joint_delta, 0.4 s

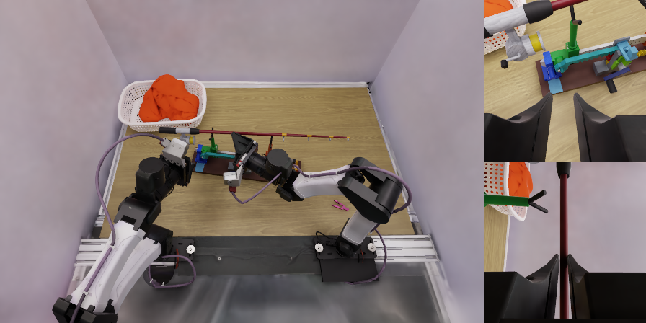R joints 54 97 40 58 -1 -97, 309 65 223, 57 82 2, -11 5 99, 10. L joints -21 28 28 -19 3 2, 234 210 194, 86 -39 -32, -41 -91 -1, 26. Camera -183 49 938, 49 -1 -87, -1 -100 1

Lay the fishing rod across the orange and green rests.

R507521487558548502490 L500500500500500500501
